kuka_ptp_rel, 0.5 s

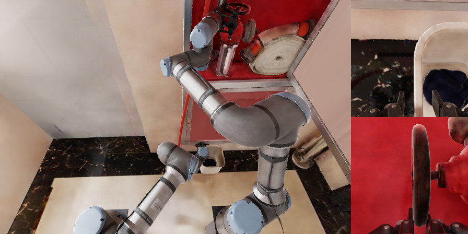R joints -64 -114 -70 3 35 89, 799 -293 1254, 87 -49 0, 0 0 -100, 15. L joints -128 -184 -61 -9 98 -37, 547 -248 180, 31 -5 -95, 1 -100 6, 40. Camera -87 -44 1570, 62 0 -79, -3 -100 -2

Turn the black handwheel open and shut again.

R: PTP_REL {A1 0.28, A2 0.11, A3 -0.15, A4 0.03, A5 -0.60, A6 0.00}
R: GRIP(31.7)
L: GRIP(39.8)
